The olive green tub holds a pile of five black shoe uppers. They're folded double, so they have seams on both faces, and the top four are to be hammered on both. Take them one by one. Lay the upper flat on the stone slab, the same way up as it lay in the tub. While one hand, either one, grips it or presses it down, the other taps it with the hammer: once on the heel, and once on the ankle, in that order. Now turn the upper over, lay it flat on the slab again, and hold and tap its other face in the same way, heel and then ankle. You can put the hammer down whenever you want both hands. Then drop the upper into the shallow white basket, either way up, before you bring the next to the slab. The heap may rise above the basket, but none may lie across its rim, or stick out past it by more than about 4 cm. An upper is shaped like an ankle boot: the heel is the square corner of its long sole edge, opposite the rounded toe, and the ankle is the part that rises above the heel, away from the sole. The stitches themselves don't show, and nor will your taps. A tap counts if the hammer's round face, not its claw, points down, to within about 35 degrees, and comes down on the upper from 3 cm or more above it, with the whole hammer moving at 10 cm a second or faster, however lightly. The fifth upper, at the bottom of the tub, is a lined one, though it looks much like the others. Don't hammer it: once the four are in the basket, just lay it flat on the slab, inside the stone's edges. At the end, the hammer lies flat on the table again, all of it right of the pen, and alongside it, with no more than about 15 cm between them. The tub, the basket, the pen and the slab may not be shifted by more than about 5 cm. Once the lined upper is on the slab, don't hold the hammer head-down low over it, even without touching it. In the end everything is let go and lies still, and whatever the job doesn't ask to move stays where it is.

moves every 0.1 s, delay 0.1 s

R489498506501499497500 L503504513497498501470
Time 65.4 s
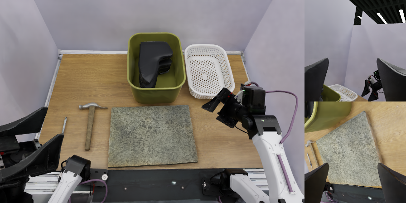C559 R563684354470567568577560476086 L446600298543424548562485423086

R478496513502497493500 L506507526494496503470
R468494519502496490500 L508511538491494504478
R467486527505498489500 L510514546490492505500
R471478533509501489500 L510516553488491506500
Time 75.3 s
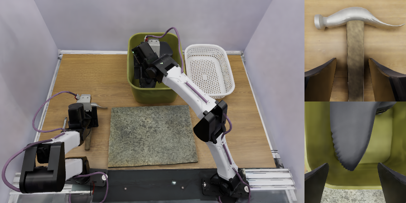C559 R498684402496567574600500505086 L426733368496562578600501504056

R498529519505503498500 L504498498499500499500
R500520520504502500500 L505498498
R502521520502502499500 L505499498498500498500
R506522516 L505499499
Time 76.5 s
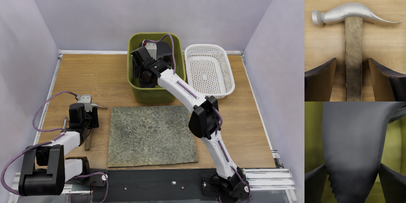C559 R496697413498564577600500503086 L427733367496564577600501504056

R504508509 L500498503
R504506506 L500498503
R504504502 L500498503
R505504499 L500498503
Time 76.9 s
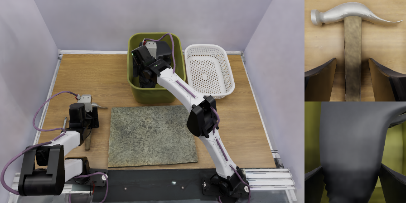C559 R496698416498563577600501502086 L427733366497564576600500504056

R505504499 L500498503
R505504499 L500498502
R505504499 L500498502
R505504499 L500498502
R504503499 L500498502
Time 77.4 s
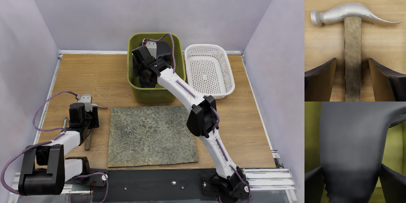C559 R496698416498564577600500503086 L427733367497564576600500504056

R503502499 L500498502
R502502499 L500498502
L500498502
L500498501
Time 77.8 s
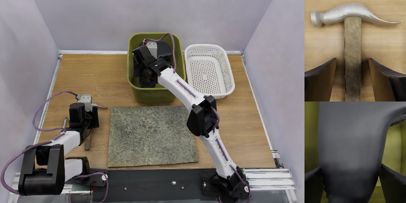C559 R497699416498564576600500503086 L427733367497564577600500504056

hold
hold
hold
R500501499500500500460 L500499500501500500460
R500501499500500500460 L500499500501500500460
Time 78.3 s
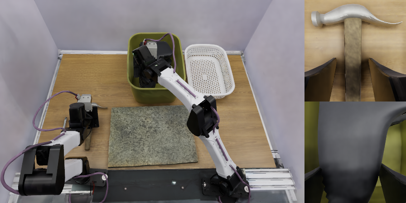C559 R497699416498564576600500503084 L427733367497564577600500504052

R500501499500500500460 L500499500500500500460
R501501499500500500460 L499500500500500500473
R501501499500500500460 L499500500500500500473
R500500499500500500460 L500500500500500500473
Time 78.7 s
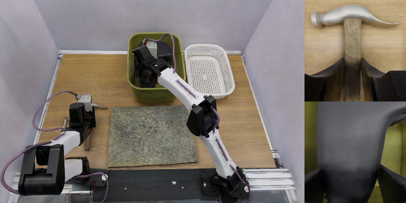C559 R497699416498564576600500503080 L427733367497564577600500504028

R501476498506500500490 L500483500
R501452498512500500490 L500466500
R501429497518500500490 L501449500499500495490
R501407498523500501490 L503436504500499490490
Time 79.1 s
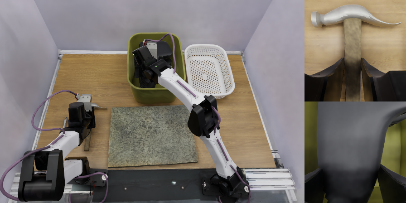C559 R498699416499564577600498503080 L427729366497565576600500504028

R498411500522501503490 L504453503499500490490
R495423502519501505490 L503477498497500493490
R496425492519501506490 L507488493494500487490
R497423483520500506490 L510481493492500481490
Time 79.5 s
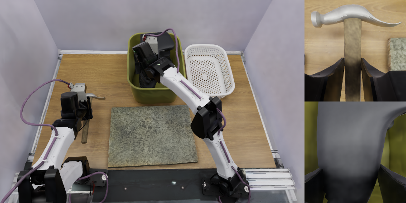C559 R499687415500557582600494504080 L428715368501564577600494504028

R497427483519500507490 L508475499496499483490
R494429488518500509490 L507474506501500488490
R494436486517500510490 L511475505501501485490
R498453477513500508490 L512473500497500479490
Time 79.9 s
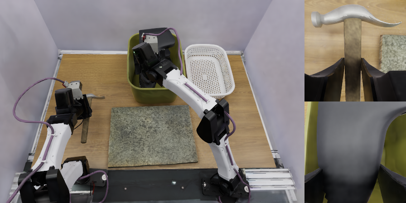C559 R499678410498551586600493506080 L429710366507567574598482507028

R500464465510499506490 L514463501496500473490
R496459459511498508490 L515456504498499470490
R494453460513498510490 L520458502497500468490
R496452461513498511490 L525463498496501467490
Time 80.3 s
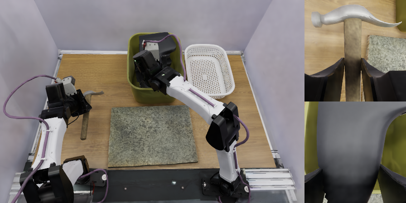C559 R500679399496551586599490510080 L430702367518567572592463512028

R498455463512499511490 L527466496495502466490
R498460463511500511490 L528466496495502465490
R498463463510500510490 L528465496495502465490
R497466462509500510490 L528464497495502465490
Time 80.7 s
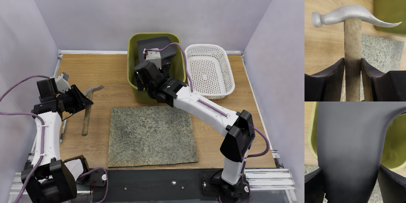C559 R501676386492549587599491515080 L434694366533564569579441517028

R498467461509500510490 L529464496496502464490
R499468461508500511490 L529464496496502464490
R500469461508500510490 L530465495496502463490
R501469461508501510490 L530465495495502463490
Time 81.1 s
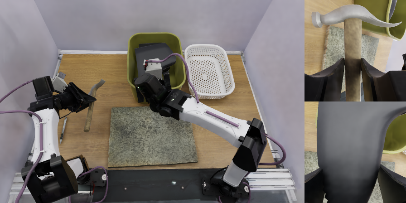C559 R501674373487548587598492519080 L440687366547557567560423522028

R502472460507501509490 L529464495496502462490
R503475459506501508490 L528465495496502463490
R505478459505501507490 L527467495497502463490
R506480460505501507490 L527469492496503464490
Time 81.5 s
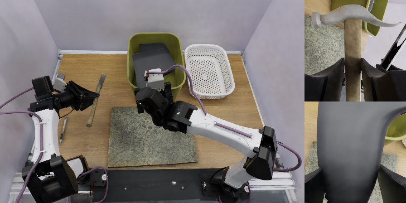C559 R501672360482545587597494523080 L446680366559545567536411529028

R507484460504501506490 L525471492497503468490
R508486460504502506490 L523472492498504471490
R508490460503502505490 L518477492500506479490
R509494461503502505490 L513483493501506485490
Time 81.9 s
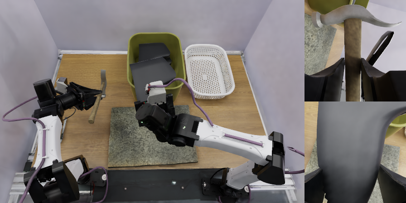C559 R501671347478545587596495527080 L450675366566532568512406533028

R510500463502502504490 L509488494501506490490
R510505465501503504490 L508492493501506492490
R509510469501503504490 L508495492500507494490
R508514472500503504490 L508497491501507494490
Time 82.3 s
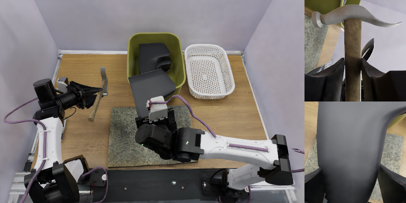C559 R502675334475547585595495531080 L451672366568528568505406533028

R508518477500503504490 L507497492501506495490
R507519480500503504490 L506498494501505497490
R506520484500504505490 L504497496500503498490
R504522486500503505490 L502497498
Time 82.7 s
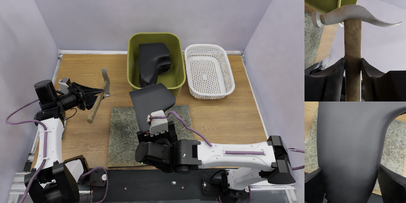C559 R504686326475551582594494532080 L453672365572525565503406533028

R502523488500503505490 L500498499
R499525488499502506490
R495525487499502507490
R492527487498501507490
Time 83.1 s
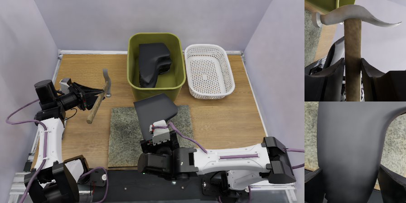C559 R507697322477554581595492532080 L453672364573524564502406533028

R490529486497501507490
R489533485496500506490
R489533486496500506490
R488531487497500506490
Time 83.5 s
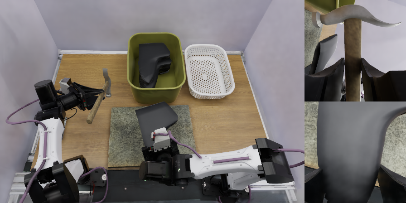C559 R508708319478557579595494532080 L453672364573524564502405533028

R488520490498500506490
R487516492499500506490
R487513494500500506490
R488513495501501506490
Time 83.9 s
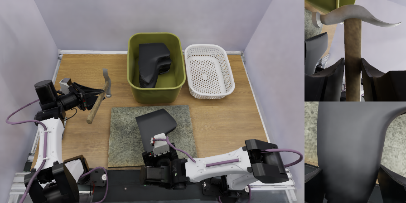C559 R508717316477560577595495532080 L453672364573524564502406533028

R490509496501501505490
R490506496501500505490 L499498502
R490504497501500505490 L499498502
R490505498502500505490 L499499502
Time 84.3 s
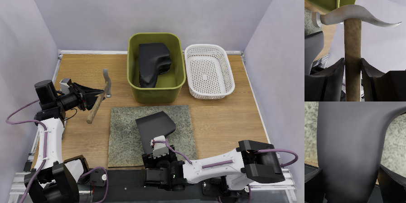C559 R508721316477560576595496532080 L453672364573524564502406533028

R491506498502500504490 L500500501
R491507498502500504490
R492506498502500504490
R491503498502500503490
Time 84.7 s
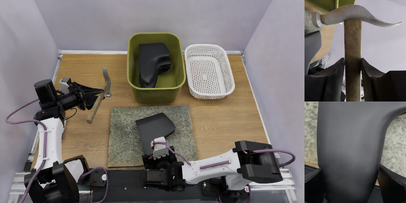C559 R508724316476560576595497532080 L453671364573524564502406533028

R491500498502500503490
R491497498502500503490
R491496498502500504490
R492495498502500504490
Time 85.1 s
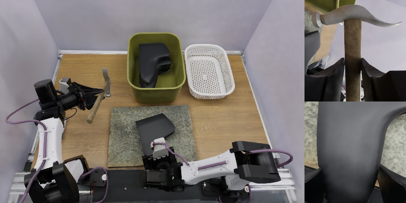C559 R508726316476560576595497532080 L453671364572524564503406533028

R492496498502500503490
R493496499502500503490
R495496500
R496495502502501502490
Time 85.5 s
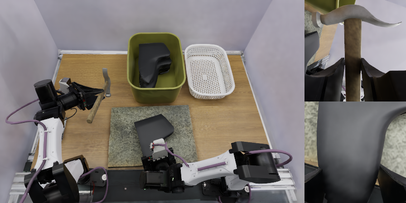C559 R507726315475560576594498533080 L453671364572524565503406533028

R497495502
R498495503
R498495503
R498496502
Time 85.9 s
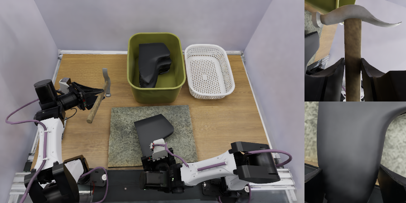C559 R506726315475559576595499532080 L453671364572524565503406533028

R497497501
R498497501
R498498500
hold
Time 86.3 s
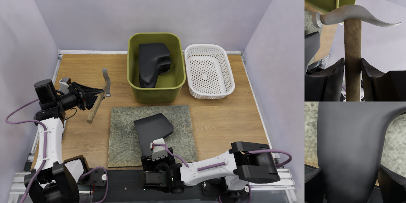C559 R506725315474558577595499532080 L453671364572524565503406533028

hold
hold
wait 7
R501501500500500499514
R501501500500500499507
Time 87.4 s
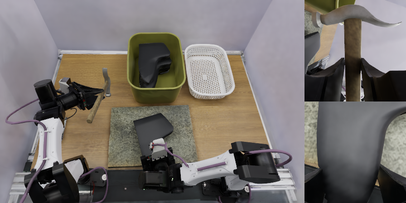C559 R505724315474558577595499532080 L453671364572524565503405532028

R501501500500500499507
R502501499
R502502499
R502502499
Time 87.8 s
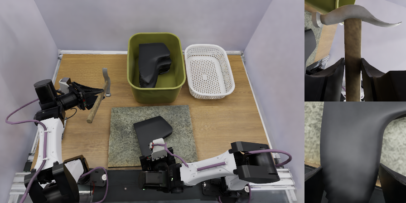C559 R505724315475558577595499532085 L453671364572524565503405532028

R506497488504496495500
R510492477509491490500
R513489468513488486500
R515487468515487484500
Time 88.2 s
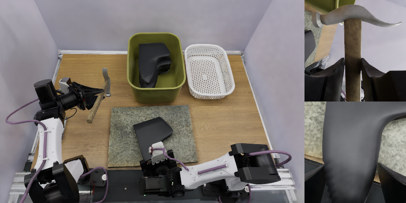C559 R506723311473556578592493538085 L453671364572524565503405532028

R518490477516488483500
R520493483517489481500
R519494488518489481470
R515495490518488481470
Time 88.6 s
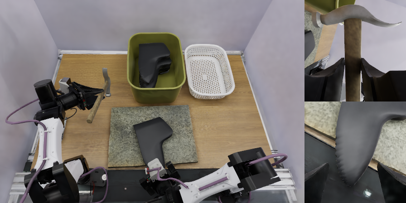C559 R508720301468548581583474549082 L453671364572524565503405532028

R513495491518488482478
R512495493518487481500
R510495493518486481500
R509496494519486480500
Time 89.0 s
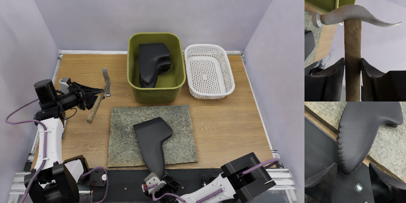C559 R510719296463541584571454553056 L453671364572524565503405533028

R508496495519486480500
R508497495519486479500
R507497495519485480500
R506497495519485480500
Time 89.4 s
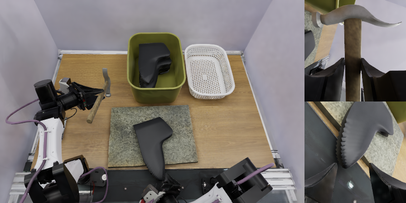C559 R511719293457534584554435553056 L453671364572524565503406533028

R506499497520485479500
R508503499520485479500
R508506502520485479500
R507507502519485479500
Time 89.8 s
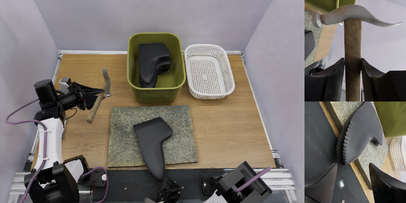C559 R511718290450528582533419548056 L453671364572524565503406533028

R504507502518485481500
R502506501517486483500
R501505501515487485500
R499502501513488487500
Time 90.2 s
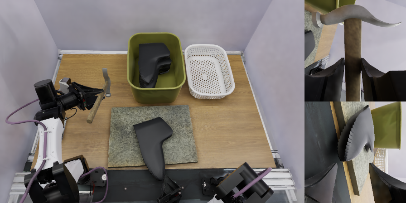C559 R513721290444524579509407535056 L453671364572524565503406533028

R497501501511488488500
R497501501511488489500
R496501500510488490500
R496502499510488490500
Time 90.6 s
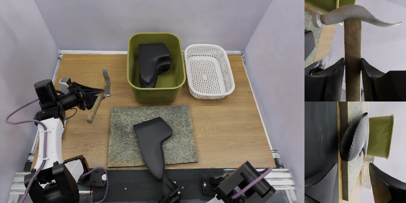C559 R513722291438522575492403522056 L453671364572524565503406533028

R496500498506491493500
R496500497503493496500
R497500497500496499500
R500502499498497499500
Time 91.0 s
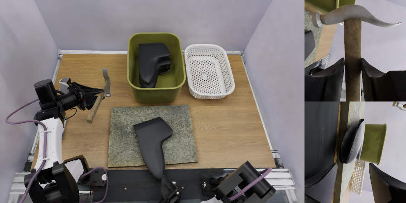C559 R512722291434520573484402514056 L453671364572524565503406533028

R502504501498497499500
R503504501498498499500
R503504501498498499500
R500502499497498500500
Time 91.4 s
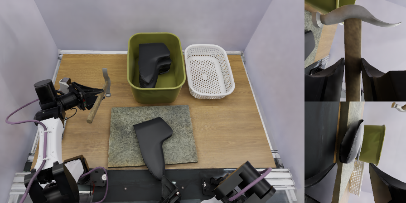C559 R512722291434520572483402512056 L453671364572524565503406533028

R499502498497499500500
hold
hold
hold
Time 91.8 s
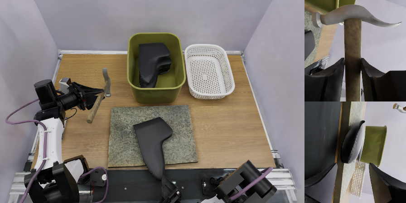C559 R512723291433522571483402514056 L453671364572524565503406533028

hold
hold
hold
R498499499
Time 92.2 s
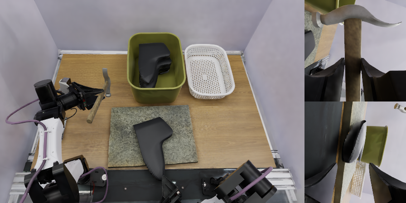C559 R513723291433522571482403514056 L453671364572524565503406533028

R498498499
R499499499
hold
hold
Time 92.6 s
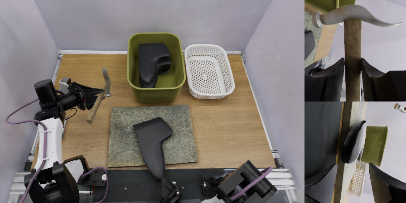C559 R512723291433522571483403515056 L453671364572524565503406533028

hold
R500502499500499501500
R500504497
R500505497
R501507499
